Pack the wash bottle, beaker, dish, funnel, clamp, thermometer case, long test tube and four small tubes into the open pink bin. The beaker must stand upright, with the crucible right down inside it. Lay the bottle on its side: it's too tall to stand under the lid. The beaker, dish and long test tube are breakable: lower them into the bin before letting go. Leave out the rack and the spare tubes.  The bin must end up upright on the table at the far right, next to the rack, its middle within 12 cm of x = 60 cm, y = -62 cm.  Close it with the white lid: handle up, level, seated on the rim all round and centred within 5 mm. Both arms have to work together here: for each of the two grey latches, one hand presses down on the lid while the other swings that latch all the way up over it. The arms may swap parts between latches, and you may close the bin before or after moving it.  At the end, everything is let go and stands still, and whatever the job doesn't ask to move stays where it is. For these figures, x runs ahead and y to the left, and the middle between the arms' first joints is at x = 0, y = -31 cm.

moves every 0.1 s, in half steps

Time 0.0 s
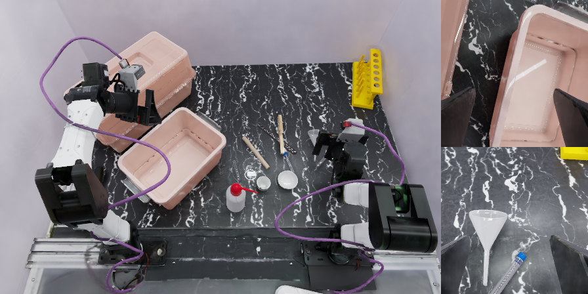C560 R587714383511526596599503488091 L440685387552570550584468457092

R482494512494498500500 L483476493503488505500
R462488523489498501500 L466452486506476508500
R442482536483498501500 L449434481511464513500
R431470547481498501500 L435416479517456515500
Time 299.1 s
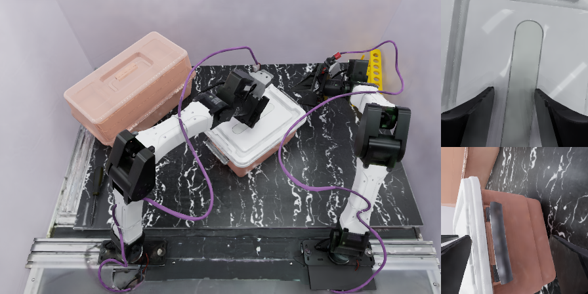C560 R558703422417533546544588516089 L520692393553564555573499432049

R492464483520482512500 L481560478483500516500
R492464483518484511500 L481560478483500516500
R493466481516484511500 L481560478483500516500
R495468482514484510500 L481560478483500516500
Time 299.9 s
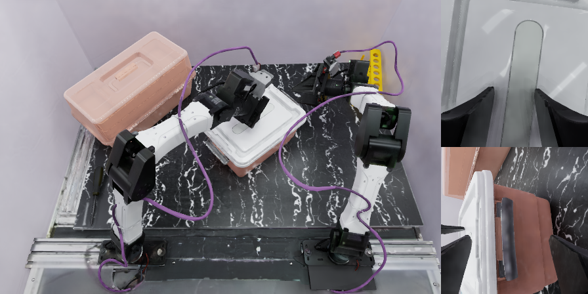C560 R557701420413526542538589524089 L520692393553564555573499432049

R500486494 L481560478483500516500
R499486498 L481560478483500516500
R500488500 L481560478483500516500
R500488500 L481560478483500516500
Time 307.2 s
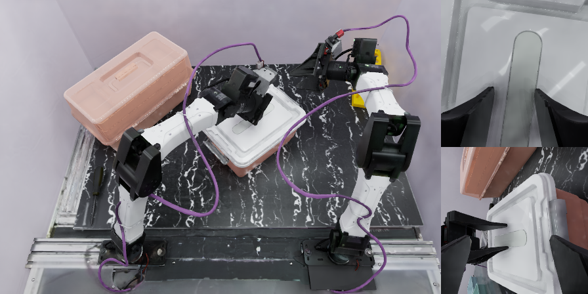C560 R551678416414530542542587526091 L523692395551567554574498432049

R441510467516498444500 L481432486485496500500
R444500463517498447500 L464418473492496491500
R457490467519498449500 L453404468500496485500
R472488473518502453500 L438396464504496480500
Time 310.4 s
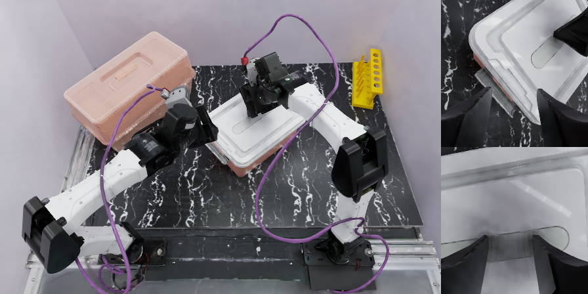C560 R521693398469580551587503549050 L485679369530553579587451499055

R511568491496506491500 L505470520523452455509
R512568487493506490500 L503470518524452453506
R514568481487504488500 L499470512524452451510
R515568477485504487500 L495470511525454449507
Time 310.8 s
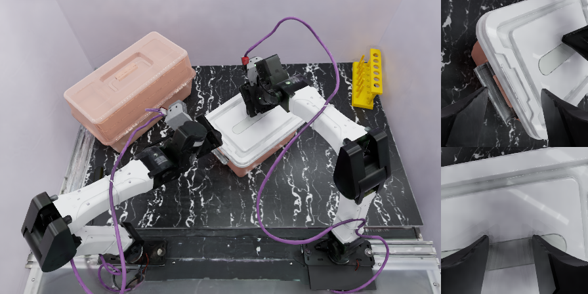C560 R520693400467577555587502549050 L486686368520548585580442514065

R516568473483504487500 L490470506525454449512
R515568475483504487500 L487470501525454449507
R516568473483506487500 L487472496525454449512
R518568474483506487500 L485476496525454447508
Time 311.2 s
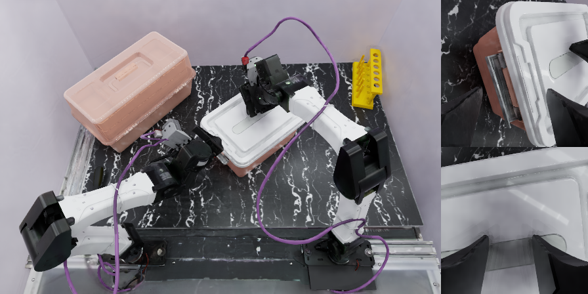C560 R520693400467577555587502549050 L485692365511542590568431524078

R518568474483506487500 L484480498525456447513
R516568473483504487500 L485480502525458449508
R516568473483504487500 L490468507523464455506
R516568473483504487500 L495466511522468458500
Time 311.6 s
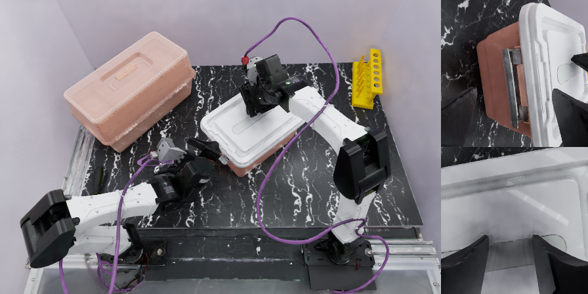C560 R520693400467577555587502549050 L483696363503536593552420529088

R518568474483506487500 L498472514521474464500
R518568474483506487500 L497480512517478469500
R518568474483506487500 L499482510515480475500
R516568471481504486500 L502476509515482475500
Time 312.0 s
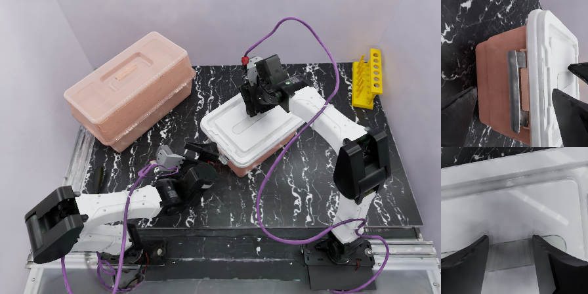C560 R520693400467576556587502549050 L482699363499533594542415530088

R516568471481504486500 L502478509515484477500
R518568472481506486500 L500482508515484477500
R518568472481506486500 L500478508514486481500
R518568472482506484500 L502472509513490483500
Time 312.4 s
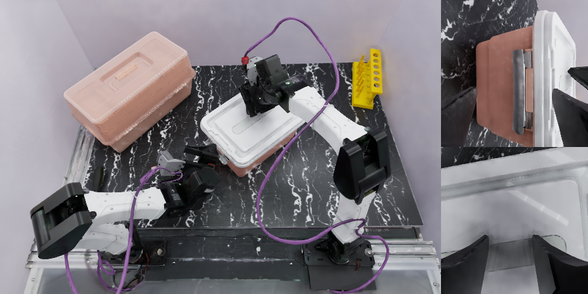C560 R520693400467576556587502549050 L482701362497531595537412530088

R518568472481506486500 L502466509512492487500
R518568472481506486500 L500466508512492489500
R516568471481504486500 L500466508509492490500
R516568471481504486500 L500468508509494490500
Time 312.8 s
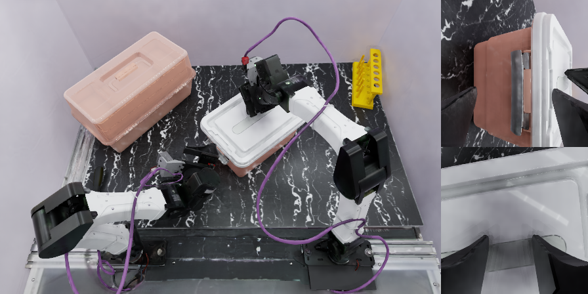C560 R520693400467576556587502549050 L482700363496530595535411530088

R516568471481504486500 L502470509509496492500
R518568472481506486500 L504472507507496491500
R518568472482506484500 L503478505505498495500
R518568472482506484500 L503482503
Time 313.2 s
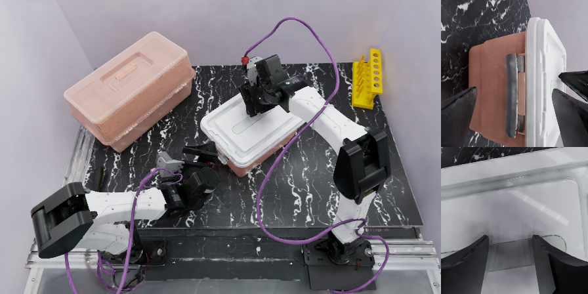C560 R520693400467576556587502549050 L482698363494528596532410528088

R518568472481506486500 L505484504
R516568471481504486500 L506488502
R516568471481504486500 L504494501
R516568471481504486500
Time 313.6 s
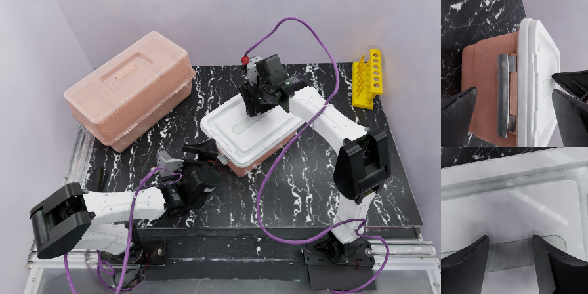C560 R520693400467576556587502549050 L482696364495526596530408527088

R518568472481506486500
R518568472481506486500
R518568472482506484500
R518568472481506486500
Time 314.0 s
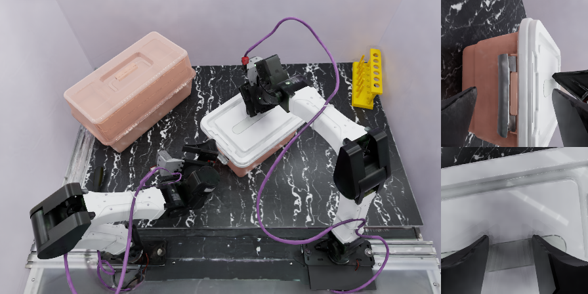C560 R520693400467576556587502549050 L482696364495526596531409527088

R518574472481506486500 L512504510
R516580471481504486500 L522504519
R516586471481504486500 L534506528
R518592472481504486500 L541510532
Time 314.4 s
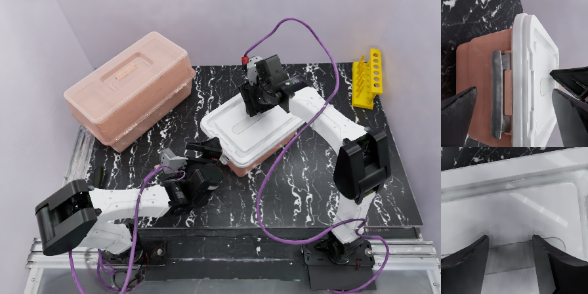C560 R520693401467575557587501549050 L486696366495526597531409526088

R519598468480506484500 L540512536
R521602464478506483500 L537510540
R523602463476506483500 L527510529
R524602459472506482500 L516510517
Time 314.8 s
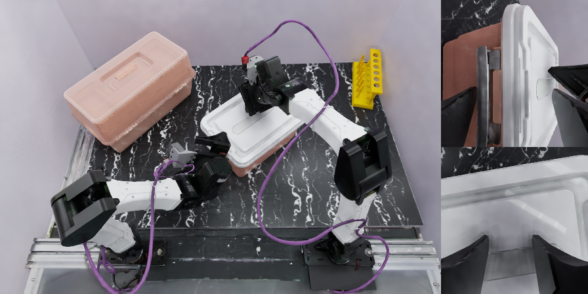C560 R519693402466573560587500549050 L491696370494525597532409526088

R525602455470506481500 L506502508
R526602453470506481500 L501492504
R521602450470506481500 L499486504
R515602446470506481500 L498480501
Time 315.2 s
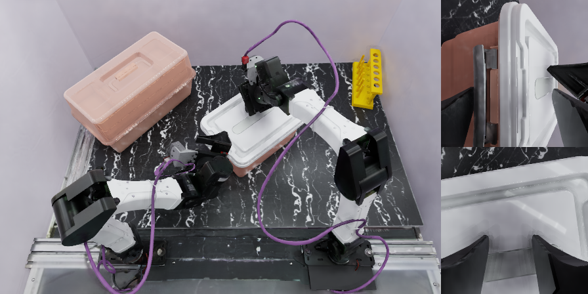C560 R519693403466572560587500549050 L491695370495526596532409526088

R513602441470506481500 L496472501
R511602441468506481500 L497464503
R506602435468506481500 L501458504500500494500
R502602434470504481500 L504452507500500492500
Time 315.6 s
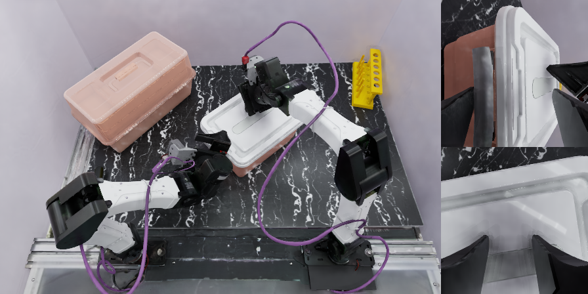C560 R519693403467572561588500548050 L490693369494527596536411528089

R503600437470504481500 L511452513501500490500
R507600438468502481500 L516452517501500488500
R512602437468502481500 L523454523502500486500
R512602437466502480500 L529448529505498483500
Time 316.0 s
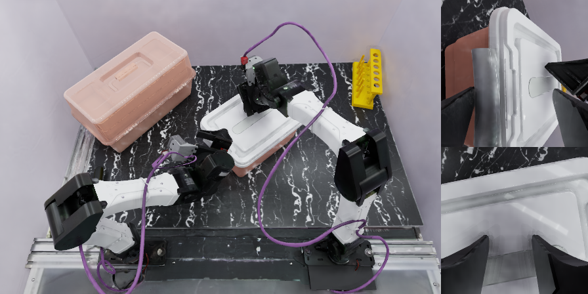C560 R518693403467571562588500547050 L491691370494530595541414530090

R512602437466502480500 L536446535508498479500
R512600437466502480500 L541442539509496476500
R512600437466500480500 L542432537512498472500
R514600437466500480500 L542424535513498468500
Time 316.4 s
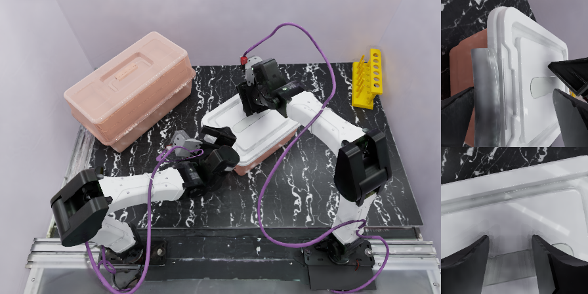C560 R517693403468571563589500546049 L492692371492532594547418532090

R515594440468498481500 L539412532514498465500
R519594441466498480500 L539402532515496461500
R529594450466498480500 L522394517516496459500
R537594457466498480500 L509390507519496455500
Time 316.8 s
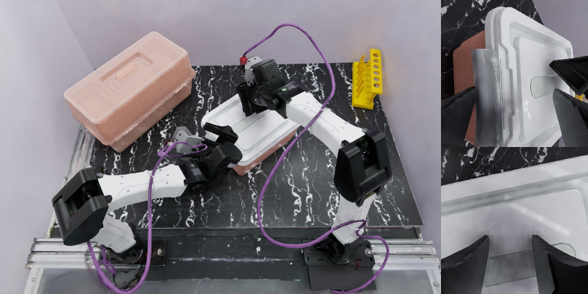C560 R517693403468570564589500545049 L492690372491534593550420534090

R544594463466498480500 L499390498521496454500
R544596461466498480500 L498400499521496456500
R543598458464496479500 L495430495514496466500
R539598457464496479500 L490470493505496483500
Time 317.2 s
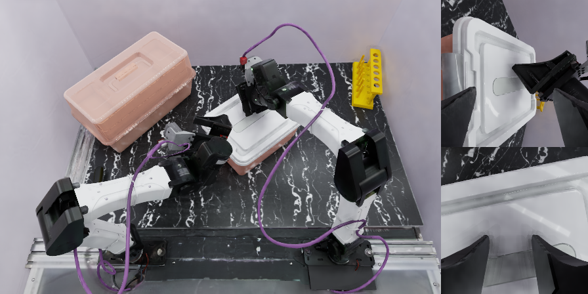C560 R517693403467570563589500546049 L491676371496527596534410527090

R540598455464498479500 L484492489500496492500
R540598455464498479500 L480496488
R540598455464498479500 L479500486
R540598455464498479500 L480506484
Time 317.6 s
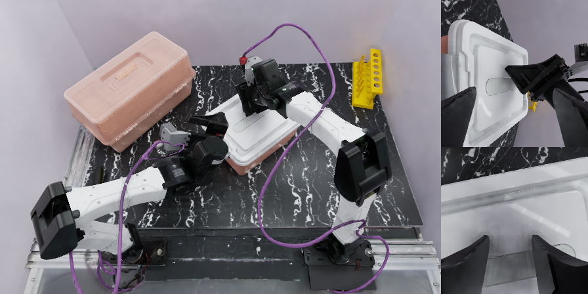C560 R517693403467570563589500546049 L489672370496525597530408525090

R540598455464498479500 L480512484
R542598456464500479500 L480516484
R540598455464500479500 L482520489495498505500
R540598455464500479500 L486524490495498505500
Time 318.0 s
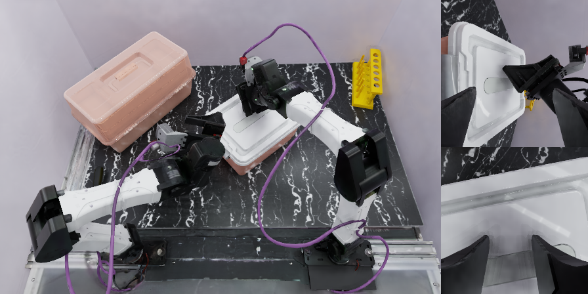C560 R517693403467570563589500547049 L488670369496525597529408525090

R540598455464500479500 L490528493495498505500
R540598455464500479500 L491528495495498505500
R540598455464500479500 L493526496
R542598456464500479500 L493526496
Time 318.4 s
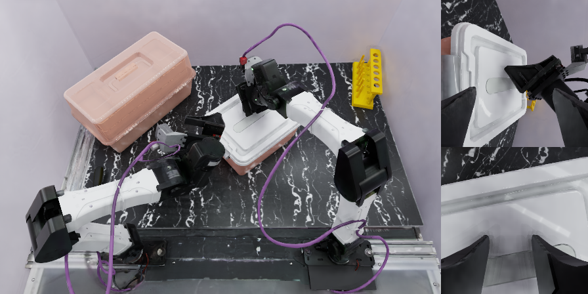C560 R517693403467570563589500547049 L488671368496526597530408526090

R540598455464500479500 L493524496
R540598455464500479500 L495520496
R540598455464500479500 L497512497
R540598455464500479500 L501504498
